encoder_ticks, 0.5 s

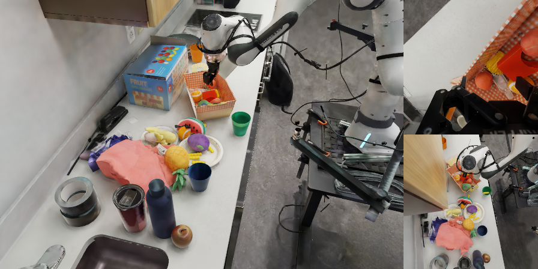R joints 1 24 3 -105 -34 125 48, 643 -54 126, 3 -43 -90, 42 83 -38, 86. Camera 378 1057 850, 21 -70 -68, -96 -29 -1
2055,2319,2079,852,1665,3470,2599,86

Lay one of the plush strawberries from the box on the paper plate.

2060,2420,2065,990,1654,3429,2611,88
